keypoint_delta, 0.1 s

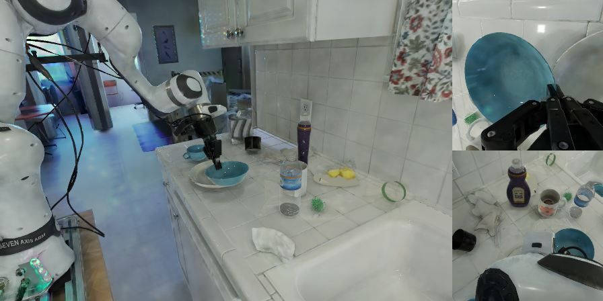R -54 388 799, 25 86 -44, -42 51 75, 3. Camera 482, -3 38 92, 100 7 0

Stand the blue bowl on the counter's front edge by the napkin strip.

R509491460495508511498502505
